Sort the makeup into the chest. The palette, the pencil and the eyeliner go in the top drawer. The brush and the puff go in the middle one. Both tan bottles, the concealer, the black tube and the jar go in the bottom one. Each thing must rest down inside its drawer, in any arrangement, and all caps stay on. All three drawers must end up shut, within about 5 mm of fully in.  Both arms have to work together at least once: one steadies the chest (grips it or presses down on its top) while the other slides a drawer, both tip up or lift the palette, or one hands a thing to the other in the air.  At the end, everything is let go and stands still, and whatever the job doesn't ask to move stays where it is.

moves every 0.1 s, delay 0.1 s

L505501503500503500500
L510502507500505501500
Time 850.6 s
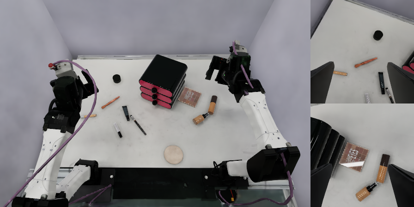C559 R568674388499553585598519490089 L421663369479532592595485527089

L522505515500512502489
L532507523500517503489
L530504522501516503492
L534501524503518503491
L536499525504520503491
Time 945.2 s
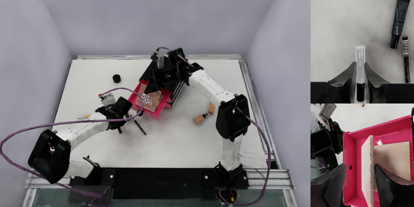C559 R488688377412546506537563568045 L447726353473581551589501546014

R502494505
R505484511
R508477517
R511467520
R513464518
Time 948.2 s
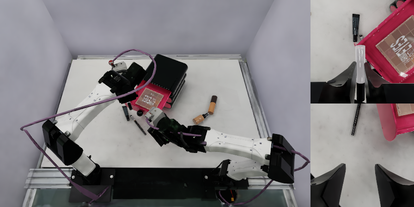C559 R499707332448563558566487574046 L466685366480580556593499536014

R488529518522518501500 L527508524497504502490
R487526519523518502500 L530510527498505502490
R492514517519515504500 L522509517498504502490
R498501514514512506500 L519515513498504501490
R503489513510510507500 L516518510499504500490
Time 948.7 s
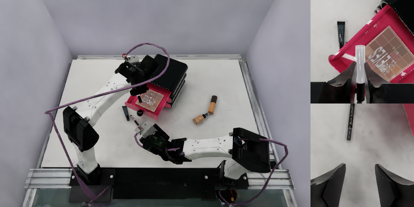C559 R494723334459555572570469564046 L476689376480581555594501534014

R504486511508509507500 L516519513500503499490
R506490508507507505500 L514517511500503500490
R507492507506507504500 L510521506
R507494505505506503500 L506521501
R505494503504504502500 L504522499
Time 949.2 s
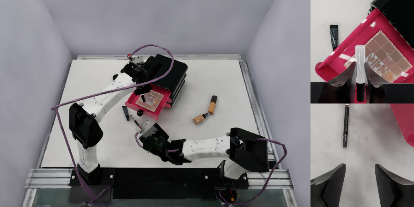C559 R494721336460549577575469558046 L480693380481581556595500532014

R503495502502503501500 L503521497
R502496501 L503516498
L503514498
L502514497
L502515496
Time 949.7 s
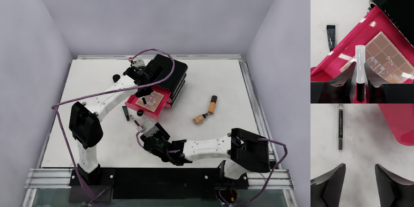C559 R495719337462546580578469555046 L480698380481581556595501532014

L501512496
L502508496
L501505497
L501504496
L500504495
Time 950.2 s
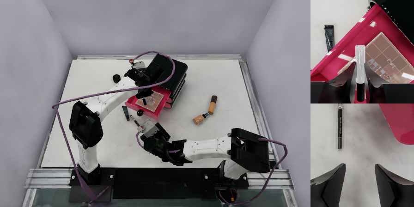C559 R495720337463546580577468555046 L480701380481581556595500532014

R498499499 L500504495
R497499499 L500503495
R497498500 L500500497
R497498500 L500498498
R497498500 L500497499
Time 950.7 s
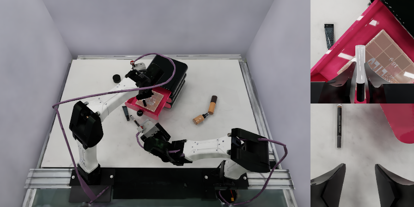C559 R495720337463547580577467555046 L480703379481581555595502531014

R497498500 L500497500
R497499499 L500497500
R498500499 L500497500
L500498500
hold
